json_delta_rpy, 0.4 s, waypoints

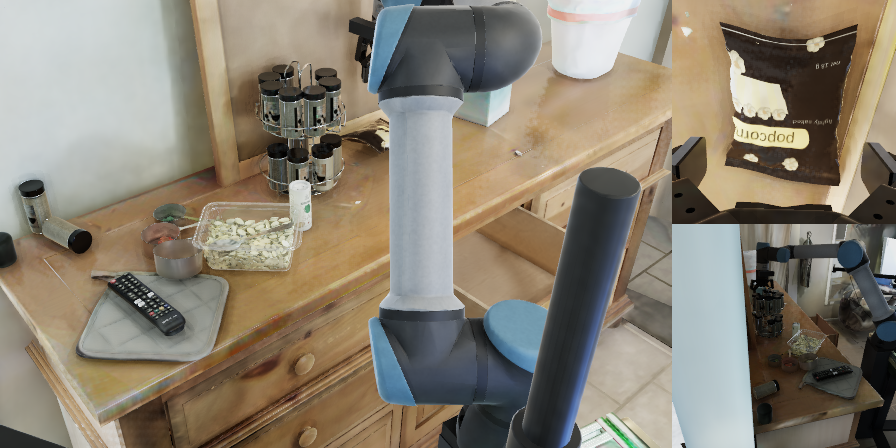R 717 -257 446, 6 2 -100, 94 33 7, 85. Camera -471 584 1083, 70 -43 -57, -52 -86 0

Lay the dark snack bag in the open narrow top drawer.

{"arm": {"position": {"x": 10.4, "y": -2.4, "z": -132.1}, "rotation": {"roll": 0.0, "pitch": 0.1, "yaw": 0.0}}}
